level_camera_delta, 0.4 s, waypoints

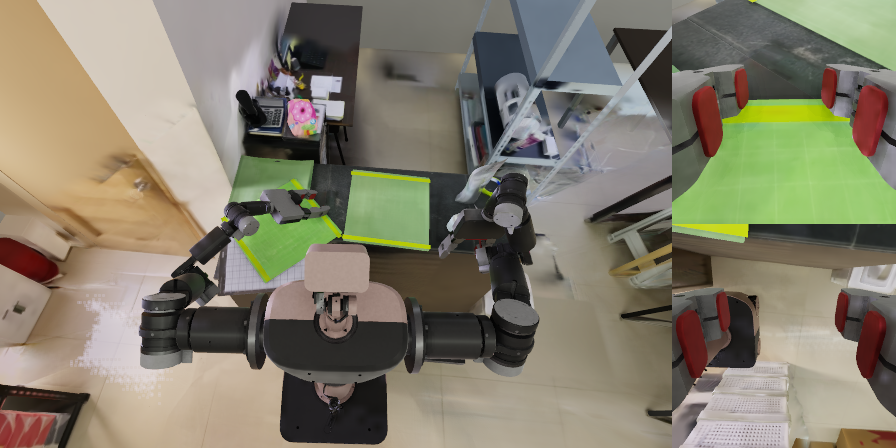R 437 1105 524, 0 100 2, 100 0 -3, 106. L -56 1228 811, 66 59 47, 57 3 -82, 77. Camera 1250, 1 87 50, 100 -1 0

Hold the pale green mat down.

L496501497497499502499
